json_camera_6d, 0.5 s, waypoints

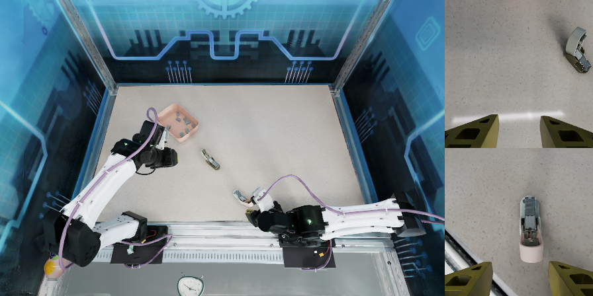R 113 216 873, -50 -10 86, 76 -54 38, 42. L -197 47 894, 21 16 96, 97 -14 -19, 32. Camera 944, 0 -50 -86
{"right": {"position": [0.113, 0.216, 0.873], "rotation": [-0.422, -0.838, -0.347, 0.755, -0.536, 0.377], "gripper": 0.042}, "left": {"position": [-0.197, 0.047, 0.894], "rotation": [-0.108, -0.977, 0.182, 0.971, -0.143, -0.193], "gripper": 0.032}}

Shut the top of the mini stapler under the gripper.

{"right": {"position": [0.120, 0.217, 0.880], "rotation": [-0.443, -0.830, -0.340, 0.762, -0.548, 0.345], "gripper": 0.042}, "left": {"position": [-0.196, 0.035, 0.900], "rotation": [-0.098, -0.987, 0.131, 0.973, -0.122, -0.197], "gripper": 0.032}}
